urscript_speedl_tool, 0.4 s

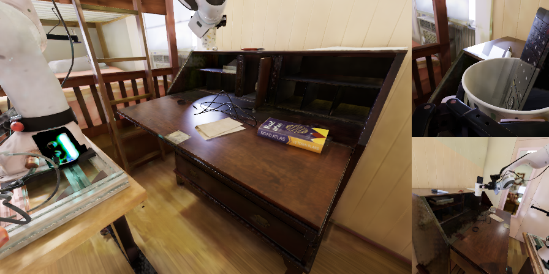R 9 -81 901, -5 15 99, 100 -1 6, 82. Camera 273, -1 48 88, 100 2 0

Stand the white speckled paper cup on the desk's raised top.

speedl(in_tool([0.053, 0.058, 0.084, -0.18, -0.01, 0.03]), a=5)
rq_move(4)
